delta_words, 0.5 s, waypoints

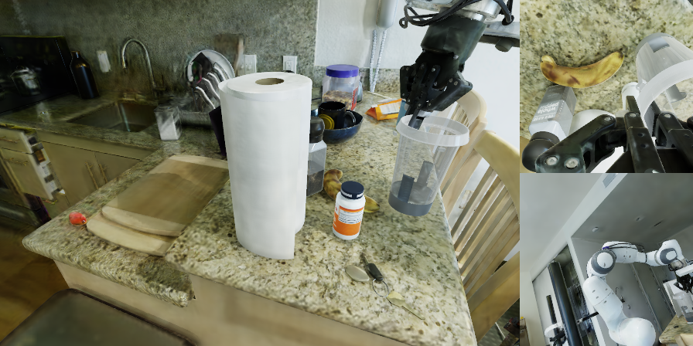R 262 196 483, -23 97 -7, 27 0 -96, 12. Camera 395, -2 52 85, 100 3 0

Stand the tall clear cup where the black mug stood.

R right 25 up 4 away 188 tipaway 1 ccw 11 tipright 2 close 12
